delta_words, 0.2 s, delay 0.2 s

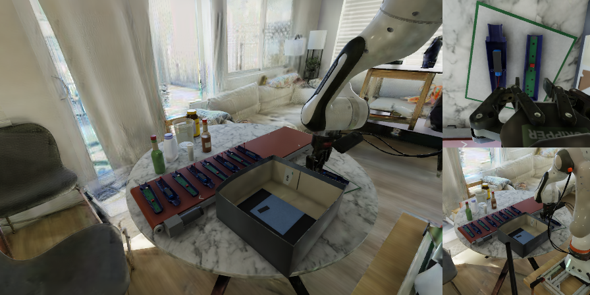R 359 465 659, -1 100 0, -80 -1 -60, 50. Camera 510, -1 46 89, 100 3 0

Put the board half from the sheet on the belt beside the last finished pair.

R down 4 away 4 tipaway 0 open 1
